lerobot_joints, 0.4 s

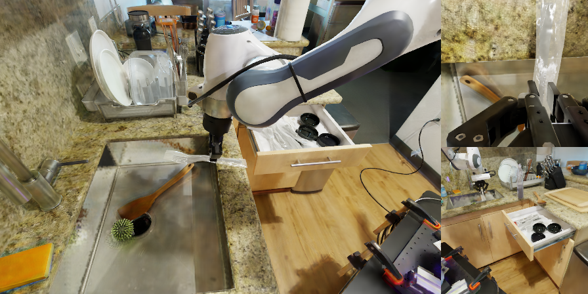R joints 19 38 14 -89 -9 131 -24, 623 367 227, 5 7 -100, -85 53 -1, 16. Camera 262 617 680, 58 -44 -68, -59 -81 2
{"j1.pos": 18.6, "j2.pos": 37.9, "j3.pos": 13.9, "j4.pos": -89.3, "j5.pos": -8.7, "j6.pos": 131.2, "j7.pos": -24.3, "grip.pos": 19}

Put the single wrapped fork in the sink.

{"j1.pos": 25.1, "j2.pos": 47.2, "j3.pos": 14.4, "j4.pos": -73.3, "j5.pos": -10.2, "j6.pos": 123.5, "j7.pos": -21.4, "grip.pos": 0}
